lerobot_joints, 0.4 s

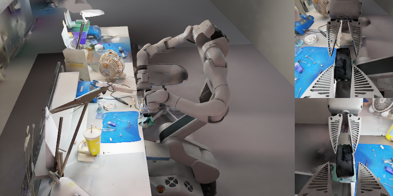R joints -42 -53 -41 -132 21 -52 56, 368 35 127, -1 67 -74, 100 2 0, 81. L joints 63 72 17 -128 -30 33 -61, 369 96 130, 2 -67 -74, -100 -3 0, 50. Camera 516 1569 1246, -8 -82 -56, -99 10 0
{"right_j1.pos": -41.8, "right_j2.pos": -53.0, "right_j3.pos": -40.8, "right_j4.pos": -132.2, "right_j5.pos": 21.2, "right_j6.pos": -52.4, "right_j7.pos": 55.9, "right_grip.pos": 67, "left_j1.pos": 63.2, "left_j2.pos": 72.5, "left_j3.pos": 16.8, "left_j4.pos": -127.8, "left_j5.pos": -30.1, "left_j6.pos": 32.8, "left_j7.pos": -60.8, "left_grip.pos": 42}

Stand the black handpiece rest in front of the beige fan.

{"right_j1.pos": -41.2, "right_j2.pos": -52.9, "right_j3.pos": -41.4, "right_j4.pos": -131.6, "right_j5.pos": 20.9, "right_j6.pos": -51.9, "right_j7.pos": 56.6, "right_grip.pos": 38, "left_j1.pos": 63.2, "left_j2.pos": 72.4, "left_j3.pos": 16.7, "left_j4.pos": -127.8, "left_j5.pos": -30.1, "left_j6.pos": 32.8, "left_j7.pos": -60.8, "left_grip.pos": 38}
